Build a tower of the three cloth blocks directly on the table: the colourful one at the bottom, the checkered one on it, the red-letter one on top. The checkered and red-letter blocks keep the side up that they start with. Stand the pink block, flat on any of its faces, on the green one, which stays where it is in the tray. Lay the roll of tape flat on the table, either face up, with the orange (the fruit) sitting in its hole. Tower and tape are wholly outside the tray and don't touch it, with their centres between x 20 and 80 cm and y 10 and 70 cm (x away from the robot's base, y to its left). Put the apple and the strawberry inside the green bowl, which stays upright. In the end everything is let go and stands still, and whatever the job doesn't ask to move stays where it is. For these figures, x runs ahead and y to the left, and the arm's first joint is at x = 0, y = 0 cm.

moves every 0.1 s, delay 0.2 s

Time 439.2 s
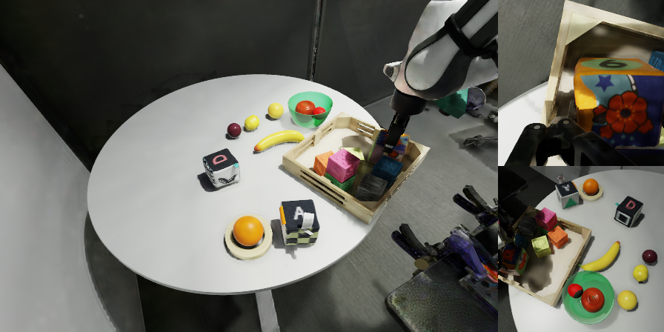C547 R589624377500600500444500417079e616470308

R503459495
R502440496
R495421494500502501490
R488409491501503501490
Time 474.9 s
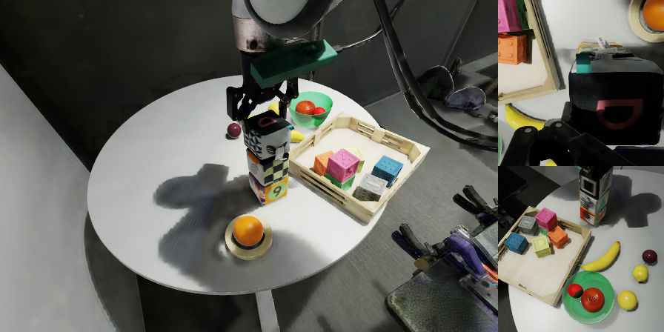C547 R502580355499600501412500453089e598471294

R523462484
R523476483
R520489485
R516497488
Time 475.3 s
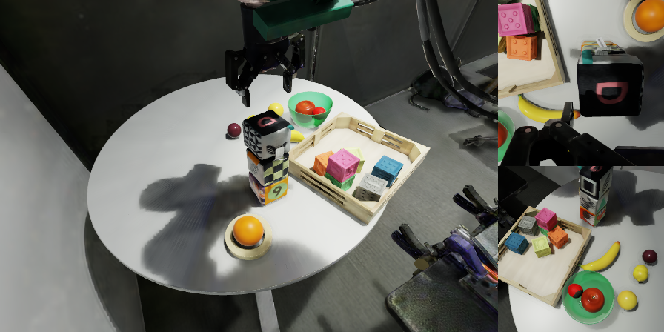C547 R505566353499600501412500453089e604467290

R512500490
R510501492
R509500493
R508499493
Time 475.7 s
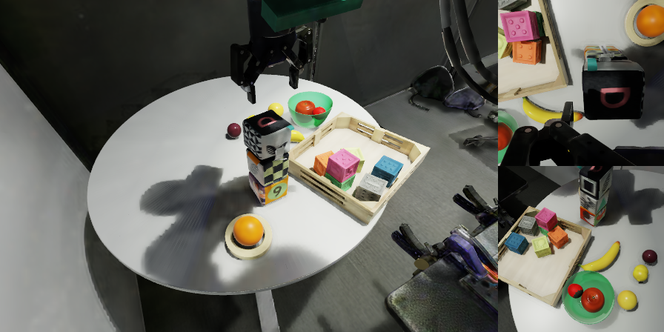C547 R507565352499600501412500453089e606466289

R507498493
R505498494
R503498496
R501499498
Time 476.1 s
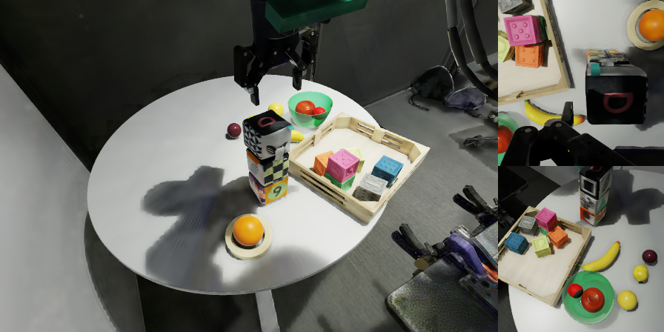C547 R509565351500600500412501453089e607466288

hold
R498501500
R498501500
R498501500
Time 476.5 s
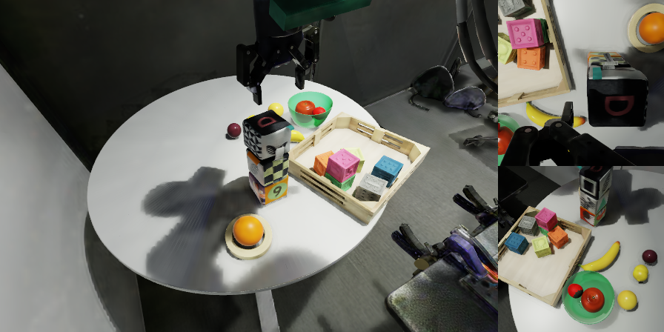C547 R510565350500600500412500453089e607465288

R498501500
R498501501
R498501501
R498501501
R498501501
R498501501
R498501501
R498501501
R498501501
R498501501
R498500501
R498500501
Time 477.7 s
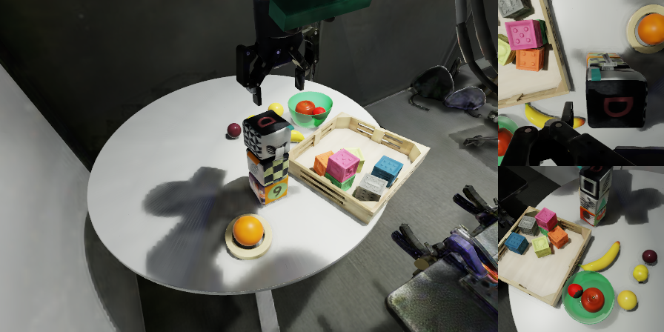C547 R510565350500600500412500453089e607465288

R498499501
hold
hold
hold
hold
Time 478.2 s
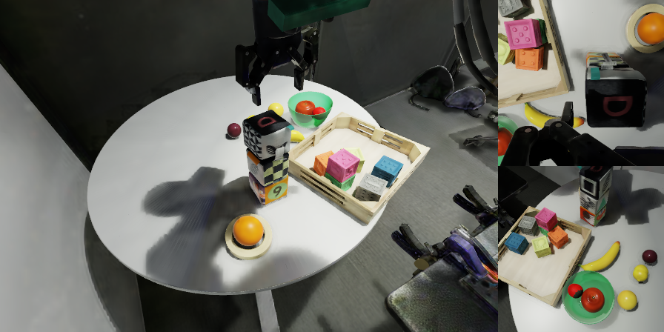C547 R509565350500600500412500453089e607465288

hold
hold
hold
hold
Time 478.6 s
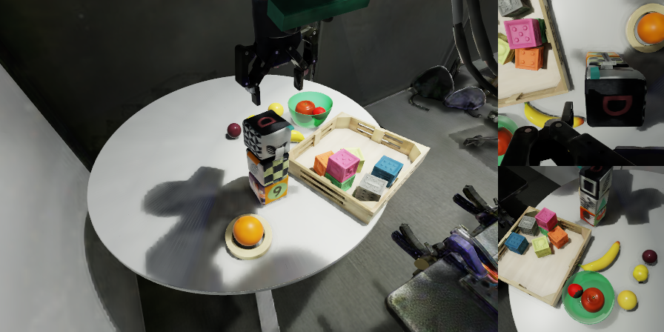C547 R509565350500600500412500453089e607465288

hold
hold
hold
hold
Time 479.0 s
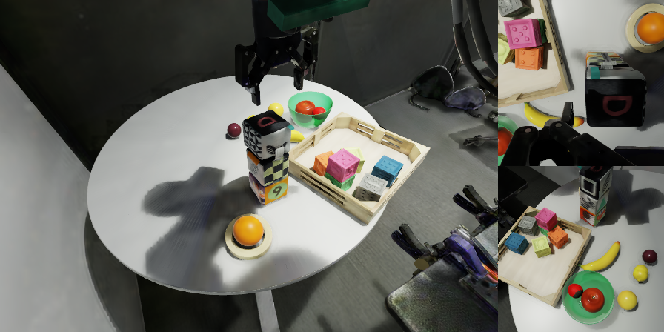C547 R509565350500600500412500453089e607465288

hold
hold
hold
hold
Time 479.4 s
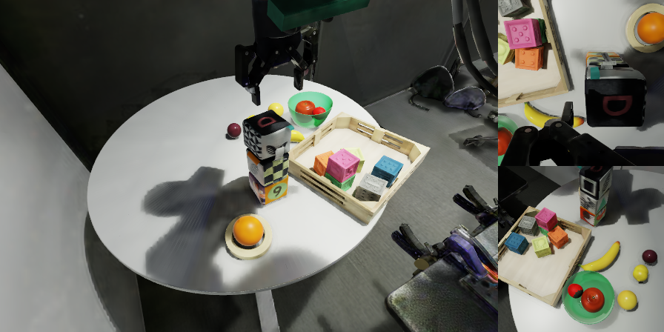C547 R509565350500600500412500453089e607465288

done
